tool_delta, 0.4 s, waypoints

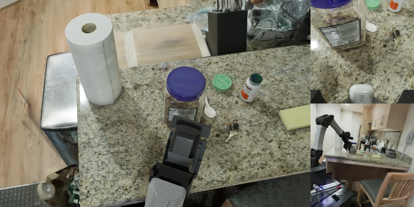R 80 739 303, 24 72 65, 94 0 -34, 42. Camera 817, 0 83 56, 100 -1 0

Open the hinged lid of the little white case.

R528518515497543502497
